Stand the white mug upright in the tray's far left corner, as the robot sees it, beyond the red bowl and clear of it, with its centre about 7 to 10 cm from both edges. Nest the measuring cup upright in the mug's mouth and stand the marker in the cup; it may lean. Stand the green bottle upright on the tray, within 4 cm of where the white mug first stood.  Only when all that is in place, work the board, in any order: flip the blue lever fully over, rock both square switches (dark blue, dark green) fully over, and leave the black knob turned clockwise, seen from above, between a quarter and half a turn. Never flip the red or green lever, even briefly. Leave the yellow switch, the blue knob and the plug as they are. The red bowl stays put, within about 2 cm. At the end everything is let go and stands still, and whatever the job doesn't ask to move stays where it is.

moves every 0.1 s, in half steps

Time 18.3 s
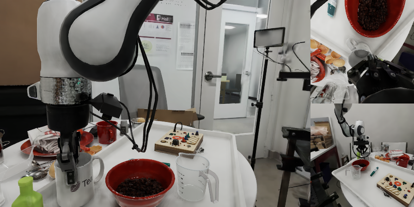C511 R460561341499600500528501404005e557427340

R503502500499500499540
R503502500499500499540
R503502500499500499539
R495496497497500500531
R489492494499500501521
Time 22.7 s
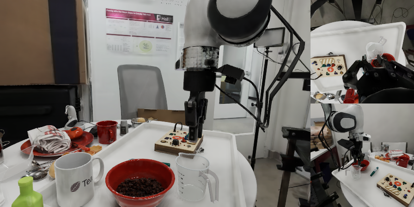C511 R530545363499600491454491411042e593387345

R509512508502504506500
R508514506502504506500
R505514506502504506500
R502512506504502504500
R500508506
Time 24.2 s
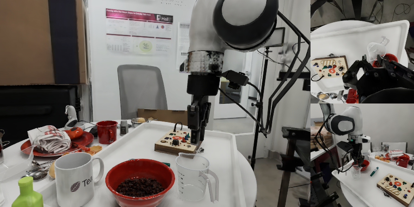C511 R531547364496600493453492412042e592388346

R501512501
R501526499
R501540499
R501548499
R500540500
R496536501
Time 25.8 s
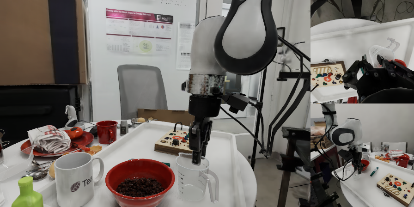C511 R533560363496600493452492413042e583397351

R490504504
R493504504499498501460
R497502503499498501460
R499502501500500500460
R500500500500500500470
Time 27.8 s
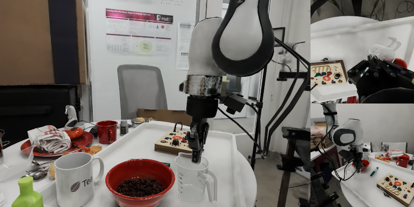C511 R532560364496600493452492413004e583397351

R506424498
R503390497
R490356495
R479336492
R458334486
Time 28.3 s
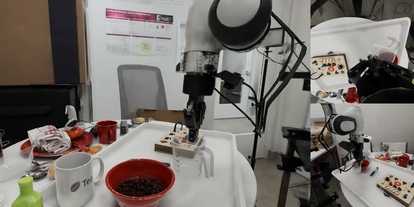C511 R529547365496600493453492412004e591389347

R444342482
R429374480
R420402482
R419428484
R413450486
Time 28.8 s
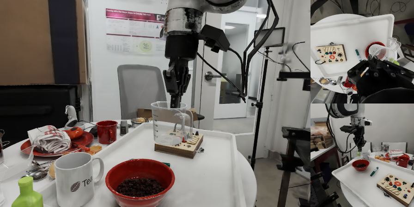C511 R515524363494600493453491412004e601382339

R407464489
R402474488
R397488489
R393496488498502494496
R392500489498502494496
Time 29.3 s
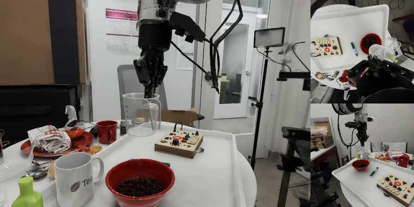C511 R499520361494600493454491412004e594385340

R389502489
R387502490
R390500490
R389502489
R387504490
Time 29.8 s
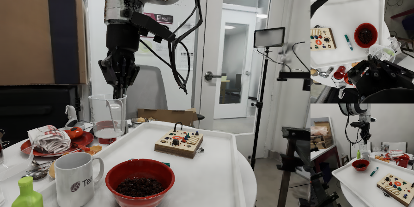C511 R482521360495600492454491412004e584392342

R390506490
R403522493
R418534495
R435538496
R448536498
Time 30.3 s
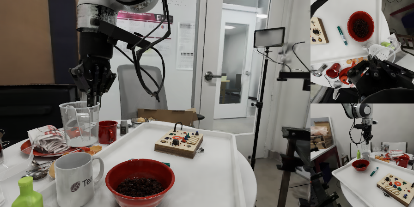C511 R467526358495600492454490412004e573403344

R459524499
R470518500
R479514500
R484512500
R489510499
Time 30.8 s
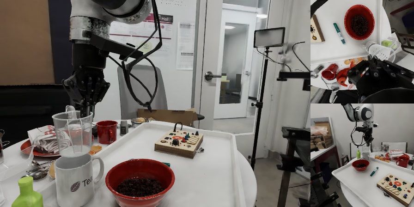C511 R463531358495599491454490412004e569408345

R489510499
R489510499
R487508498
R487502498
R489498499
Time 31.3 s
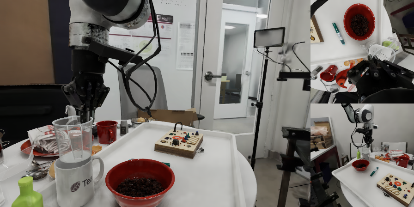C511 R463534358496600491454490412004e567410345

R489494499
R489492499
R489492499
R489492499
R492494499
R496496498
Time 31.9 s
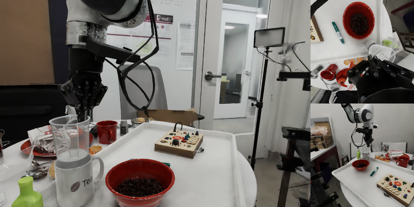C511 R461534358496600492453491412004e567410345

hold
hold
hold
hold
hold
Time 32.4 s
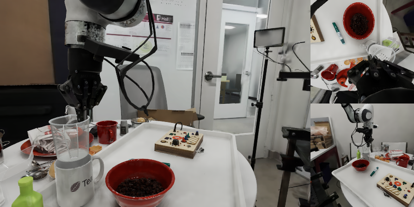C511 R461534358497600493452492412004e567411344

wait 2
R500506500
R497512500
R497512500
R497508500
R493514501
R490518501
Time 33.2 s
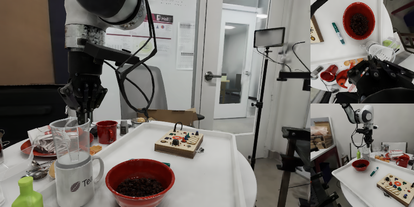C511 R462536358497600492452492412004e566412344

R490526501
R493534501
R493538501
R491538502
R489538502
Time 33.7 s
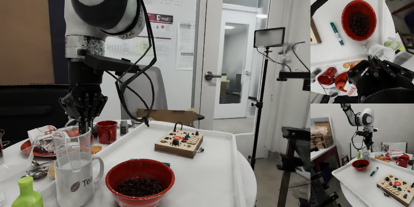C511 R462541358499600492452492413004e564415345

R489536502501500507496
R489526502501500507496
R489522502
R491518502
R491514502
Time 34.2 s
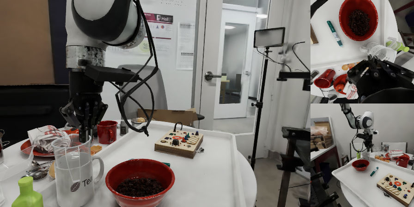C511 R462546358498600492452492413004e563418345

R491514502
R494516502
R494516502
R496518501
R496514501
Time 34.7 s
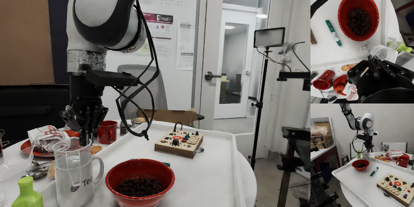C511 R462548358498600492452492413004e562419346

R496510501
R496510501501498504530
R496510501501498504530
R497510500501498504529
R500506500501498501520
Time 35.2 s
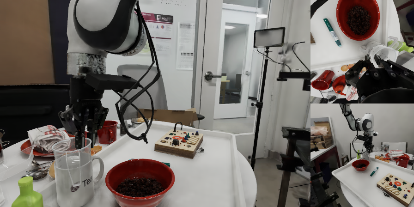C511 R461550358496600492452491413023e562420346

R501500499500498500511
R501494499
R500492500
R501492501
R501492501
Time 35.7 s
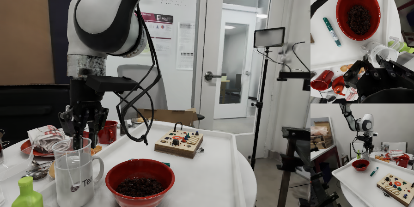C511 R461551358496600492453491412034e561420346

R501492501
R501492499
R501494499
R504496499
R504498499
R506500498
R506500498
R506500498
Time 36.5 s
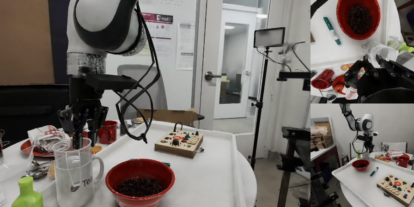C511 R461550358496600493453491412034e562420346

R506500498
R504500499
hold
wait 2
R501482499
R501464499
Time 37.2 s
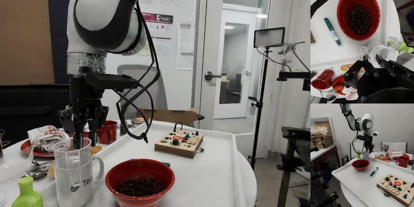C511 R461549358496600492453491412034e562419345

R504434502499498496500
R507410502498494491500
R523406517497486481500
R535412533496480474500
R545458551496478474506
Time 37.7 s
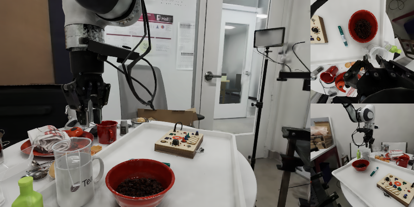C511 R466533360508599491458495409034e566413345

R547504562496480474506
R543536564497482479505
R540562563500484482500
R534574563501484483500
R529576560502484485500
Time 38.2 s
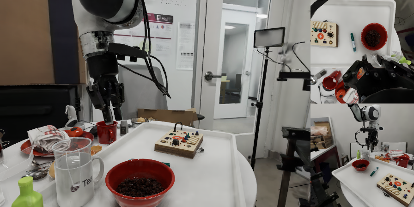C511 R478537370523597488467497406040e566415349

R529578560501484486500
R529576563500484484500
R527572561501486486500
R525568561501486486505
R519564555502488487505
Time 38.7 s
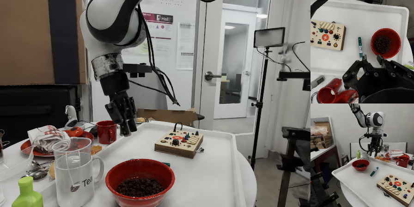C511 R488548379534594489475497403043e564422353

R511556549504488489500
R506550543503490492500
R499542535503492495500
R498538531503492495500
R497534530504494496500
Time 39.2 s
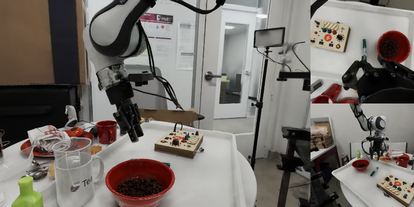C511 R492553383539592489478498402045e562426355

R497532530504494496500
R495530528504494496500
R495530528504494496500
R495532528503494497500
R494530527504496499500
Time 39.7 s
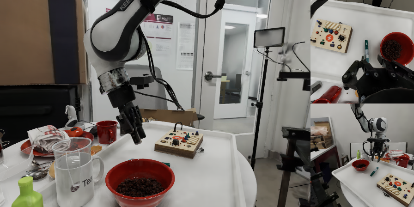C511 R494555385541590490481498402045e561429356

R491526524
R489522521
R486520518
R486520518
R486518515
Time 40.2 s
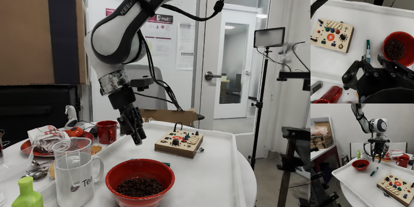C511 R494557387542590492482499402045e561430356

R490514509
R493508504
R496502501
R499498499
R500496497
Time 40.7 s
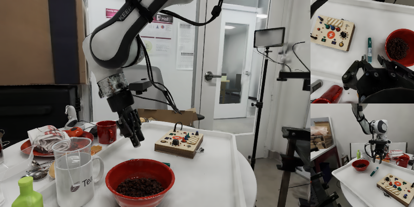C511 R493559388542591493483500402045e560433357

R502496496
R502496496
R502496496
R503496497
R503496497
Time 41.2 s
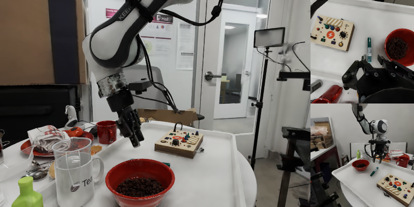C511 R492559388541591492482500402045e560433357

R504496499
R504496499
R504510496
R506524495
R503540495500498500500
R502554496
R494564500
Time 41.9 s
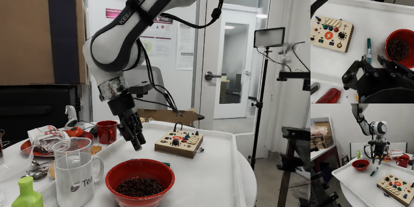C511 R494561387543590492482500402045e560434357

R487566503
R481554506
R480550507
R480546507
R480542507
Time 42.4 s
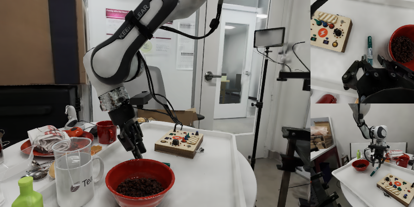C511 R494569387543590491482499402045e559440357

R483540507
R484538506
R486536505
R490534504
R493534504
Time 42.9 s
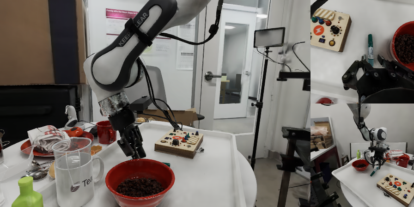C511 R494573387543590491482499402045e558443358

R494530502
R493526504
R491520505
R491516505
R491516505
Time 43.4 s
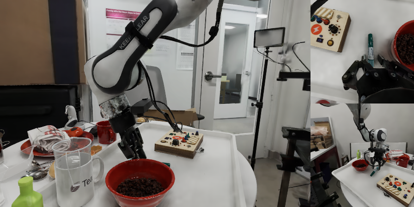C511 R495574386543590491482499402045e558444358

R491516505503498503460
R493514504503498503460
R496510504501498501460
R496506504501500501466
R497504500500500500476
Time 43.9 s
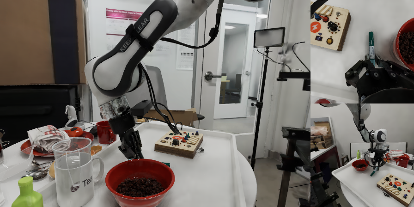C511 R494576387542591492483500402022e558445358

R497504500500500500478
R497504500500500500478
R499504499500500500478
hold
hold
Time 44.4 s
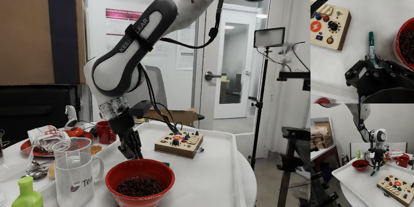C511 R493576387542591493483500401022e558443357

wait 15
R503484497
R506462498500500503490
R502422493502500514490
R499382490503500527490
R497344479505500539490
R516360475503502527490
R522352462502502530490
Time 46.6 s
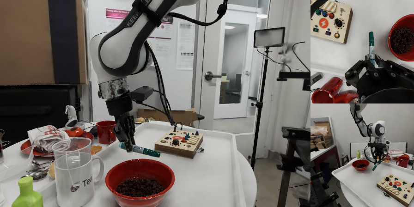C511 R486562388524597498483502401022e562428356

R513358448503502537490
R500358436503500546490
R491360423503500548490
R485364417504500550490
R477376411506500549490
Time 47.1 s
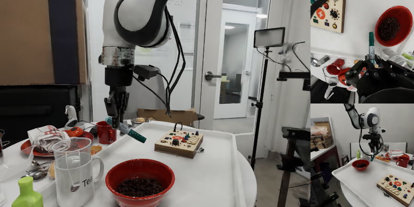C511 R476543381497600501483501401022e571409352

R472388408506500549490
R471404410507500544490
R471418416506500540490
R478428426506498534490
R478432436508498533490
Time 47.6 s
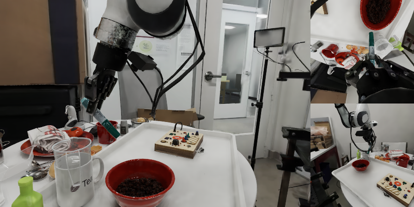C511 R462528366464593506482499402022e575401345

R475430442508498533490
R477432443508498530490
R479438443508498530490
R485444449505498527490
R490452455506498524490
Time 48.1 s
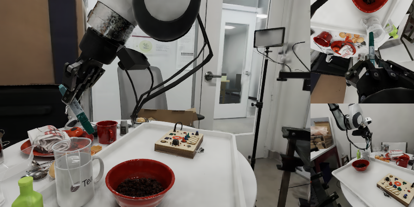C511 R453519357445583509482500402022e573401337

R494460463504498520490
R499470472503500516490
R503484476503500513490
R507496481502500511490
R507504483501500510490
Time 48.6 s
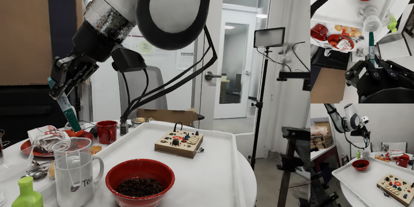C511 R449516353437576512483501401022e571402331

R508508485499500511490
R508510488499500511490
R508508488501500510490
R509502489501500507490
R512496489
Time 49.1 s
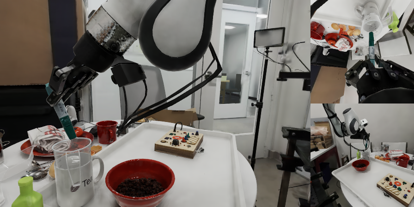C511 R448519352432572512483501401022e568406329

R512490492
R513488494
R513488497
R514488495
R514490495
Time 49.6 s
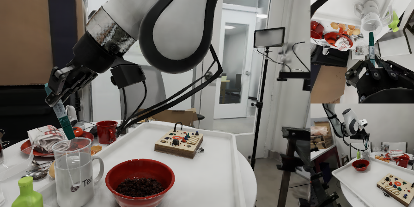C511 R448519351431571512483501401022e568406328

R514492495
R514492495
R510492496
R509492498
R504496499
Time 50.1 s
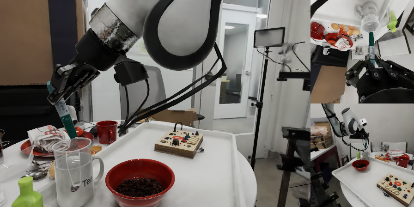C511 R449518351431572512483500401022e569404328

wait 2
R497504500
R497504500
R497504500
R497504500
R497504500
R497504500
R497504500
R497502500
R497502500
R497502500
R496500501
R496516501
R497532503
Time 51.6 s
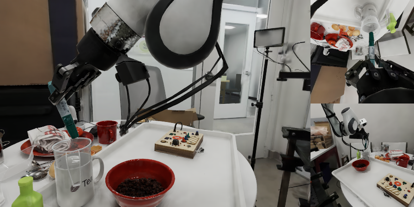C511 R450518351432572512483500401022e569404328

R496550504
R493560504
R488564505
R483564505
R483546505500500506490
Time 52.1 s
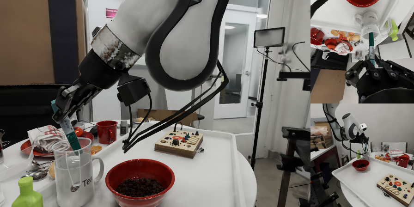C511 R451529350434574512483501401022e564410328

R483540505498500507490
R484534506498500507490
R484532506498500507490
R487524506498500507490
R488522505499500508490
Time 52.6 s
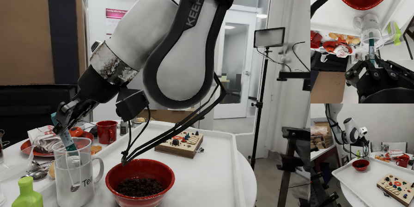C511 R450536351434574512483501401022e561415328

R490520504499500508490
R491520502500500506490
R491516502500500506490
R491514502500502506490
R494514502498502507490
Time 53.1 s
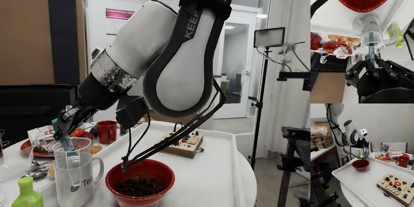C511 R450539351434574512483501401022e560418328

R494514502498500507490
R494510500501500507490
R493506501501500507490
R491500502500500506516
R491498502500500506516
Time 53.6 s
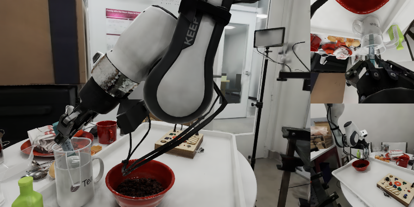C511 R451541351434574512483501402022e559419328

R493498501500500506516
R494500502500500506510
R496502501
R497502503
hold
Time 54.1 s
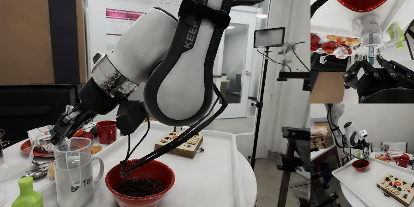C511 R450541351432572512483500401038e559420328

hold
hold
hold
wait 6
R501480499
R501458499
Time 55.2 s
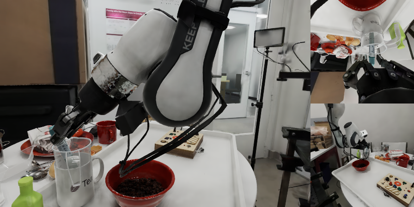C511 R449541351432572512483500402038e558421329

R503428497500496497500
R504404496502494493500
R511396477504482478500
R520394459506472465500
R523404442508464458506
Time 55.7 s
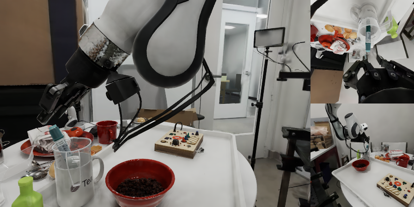C511 R446528348434575509488501401038e564411331

R525416435511462455506
R524438433513460457507
R518458433515458457500
R512482438514458458500
R508500445514458458500
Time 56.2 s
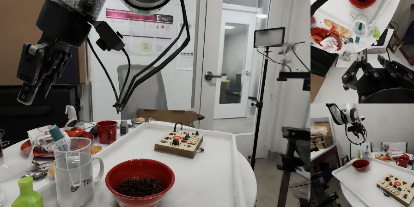C511 R447515333457590499515506401047e573401337

R504520454514458458500
R498538459512458460500
R495566464511458458505
R492586470510460459505
R488598481509464465505
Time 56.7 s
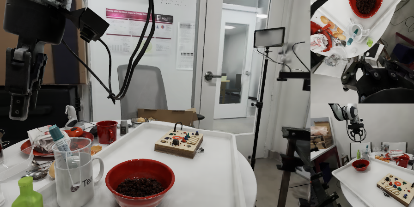C511 R449520325479598497538505407052e569405337

R485596489509470471500
R485584495509474476500
R487568498508480482500
R489548499508484485500
R491536502508486488500
